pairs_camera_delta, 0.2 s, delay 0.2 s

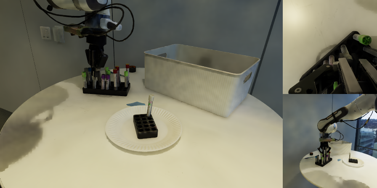R -182 -82 758, -12 93 34, -66 -33 68, 17. Camera 346, 3 -90 -44

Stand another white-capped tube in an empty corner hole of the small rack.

position x=+1 y=-9 z=-6 rotation rx=-0.1 ry=+0.1 rz=-0.1 grip=-17
